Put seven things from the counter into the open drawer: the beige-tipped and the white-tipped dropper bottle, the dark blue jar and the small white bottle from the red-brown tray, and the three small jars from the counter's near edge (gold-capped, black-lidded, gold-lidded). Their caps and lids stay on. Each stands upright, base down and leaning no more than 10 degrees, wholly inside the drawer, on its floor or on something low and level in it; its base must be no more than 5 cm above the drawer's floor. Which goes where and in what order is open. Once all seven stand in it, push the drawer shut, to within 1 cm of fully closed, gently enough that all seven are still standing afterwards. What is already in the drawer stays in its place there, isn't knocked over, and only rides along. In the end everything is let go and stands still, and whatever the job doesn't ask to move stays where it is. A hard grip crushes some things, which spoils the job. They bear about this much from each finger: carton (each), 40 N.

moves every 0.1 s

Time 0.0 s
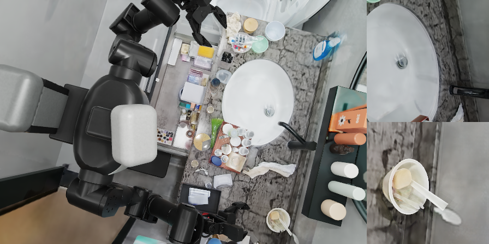C586 R574770163582556488487498401093e454763187 L540741348566557451440500420092e443752362

L500502498502503500475
L500504497503506500475
L500509493506512501480
L501512491508517502491e491482517
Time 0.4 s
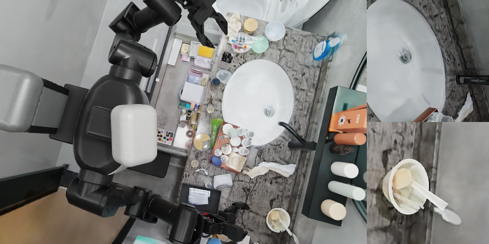C586 R574770163582556488487498401093e454763187 L540743346559560447430505429068e442751364

L501516488510522503500e491475525
L501519491513523502500
L501520489513525502500
L500520487513526503500e507468528
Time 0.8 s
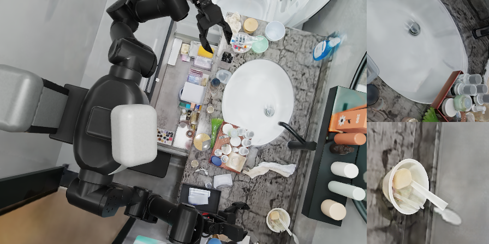C586 R574770163582556488487498401093e454763187 L540749341538571441410514459068e443741373

L501520487513525503500e511462531
L500521488514525503500
L500521488513526503500
L501520487513526503500
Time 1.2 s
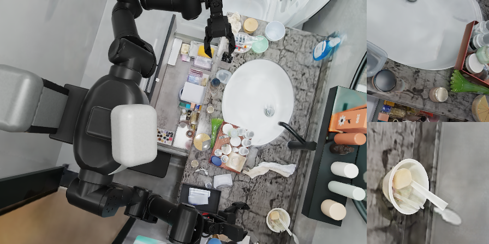C586 R574770163582556488487498401093e454763187 L541757336515583446401516497068e450728383

L502520488513526503500e533461520
L501519487513526503500e535458518
L500520489514526503500
L501520488514526502500
